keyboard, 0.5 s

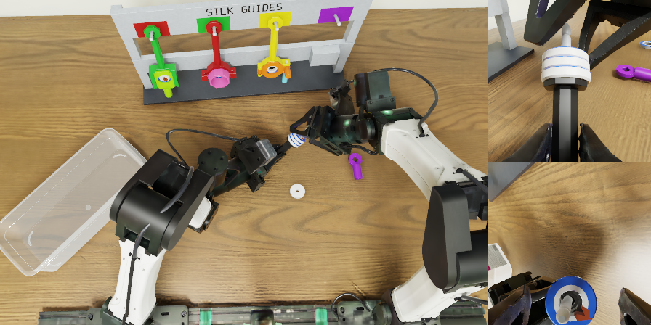R 132 811 339, -65 73 22, 71 68 -16, 57. L 77 847 310, 84 20 50, 51 2 -86, 15. Camera 904, 0 95 32, 100 0 0

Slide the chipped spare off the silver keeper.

R> a1 r1 L> x15
